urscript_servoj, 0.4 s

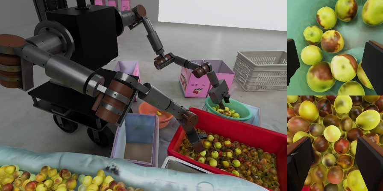R joints -19 86 139 39 -78 19 23, 745 -73 243, 40 30 -87, 54 -84 -4, 43. L joints -123 -88 116 -67 5 70 -20, 830 301 274, 54 4 -84, -27 -94 -21, 58. Torso joints 13. Base. Camera 741 -725 952, -35 75 -56, 90 43 0
servoj([-0.3300, 1.4941, 2.4233, 0.6844, -1.3638, 0.3249, 0.4066]) # right
rq_move(102) # right
servoj([-2.1537, -1.5416, 2.0318, -1.1619, 0.0788, 1.2258, -0.3409]) # left
rq_move(50) # left
set_torso([0.013])
set_base([0.000, 0.000, 0.0000])

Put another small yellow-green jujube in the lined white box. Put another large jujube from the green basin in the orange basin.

servoj([-0.3457, 1.4997, 2.4391, 0.6623, -1.3594, 0.3296, 0.3851]) # right
rq_move(109) # right
servoj([-2.1582, -1.5432, 2.0318, -1.1437, 0.0788, 1.2118, -0.3419]) # left
rq_move(51) # left
set_base([0.000, 0.000, -0.0005])
